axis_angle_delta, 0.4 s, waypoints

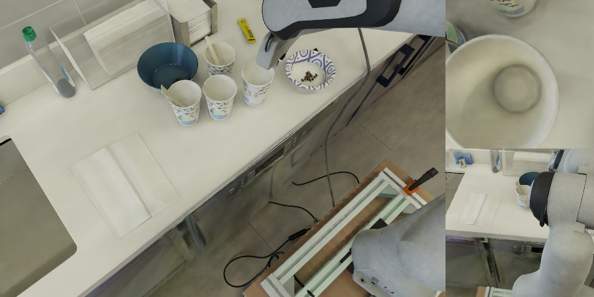R 510 -73 169, -2 15 -99, 26 -95 -15, 26. Camera 173 396 780, 34 -29 -89, -64 -77 1

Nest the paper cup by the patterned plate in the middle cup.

position: 2.0 -0.5 -1.1; rotation: -0.64 0.77 -0.01 1.3; gripper: 2.7
